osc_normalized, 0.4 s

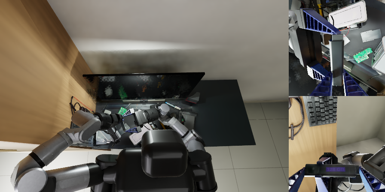R 241 159 358, -33 91 26, -94 -34 0, 92. L 258 174 366, 14 -42 -90, -33 83 -44, 20. Camera 67 40 1253, 37 -1 -93, -3 -100 0

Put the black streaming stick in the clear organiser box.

[-0.003, 0.002, 0.002, 0.000, 0.000, 0.000, -1.00, -0.002, 0.001, 0.003, 0.000, 0.000, 0.000, 1.00]
